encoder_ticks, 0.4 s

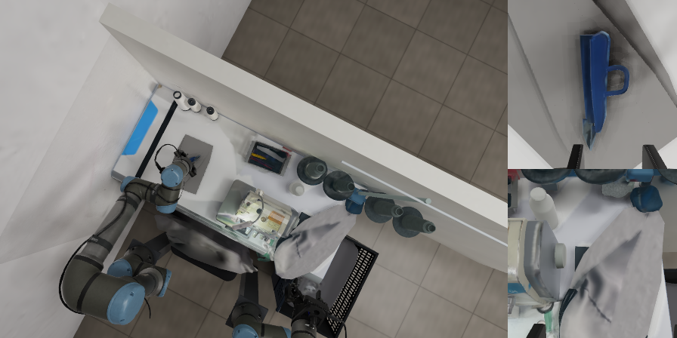R joints -74 -54 -112 -77 83 15, 374 -368 574, 48 -1 -88, -1 -100 1, 88. L joints -80 -102 -117 -35 95 220, 570 296 269, 24 15 -96, 46 85 25, 44. Camera 621 -26 1615, 4 2 -100, 46 -89 0
1210,1429,771,1169,2991,2221,88,1140,887,716,1648,3124,4552,44

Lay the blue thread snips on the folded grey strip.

1210,1429,771,1169,2991,2221,88,1140,931,751,1572,3124,4552,44
